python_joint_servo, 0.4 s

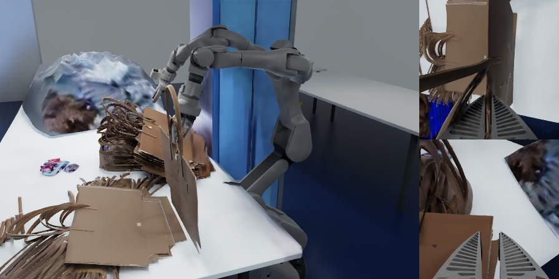R joints 53 24 127 -103 -170 -14 26, 556 -579 361, 35 -48 -81, -25 -88 41, 33. L joints -46 55 111 -79 -9 23 -75, 669 375 422, 33 6 -94, -94 0 -33, 8. Camera 1016 1682 920, -32 -88 -34, -94 35 0
right.servo_j([0.933, 0.424, 2.212, -1.798, -2.974, -0.245, 0.460])
right.gripper.move(0.033)
left.servo_j([-0.794, 0.961, 1.932, -1.384, -0.163, 0.402, -1.314])
left.gripper.move(0.008)

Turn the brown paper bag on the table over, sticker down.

right.gripper.move(0.035)
left.servo_j([-0.769, 0.938, 1.986, -1.359, -0.205, 0.383, -1.210])
left.gripper.move(0.000)
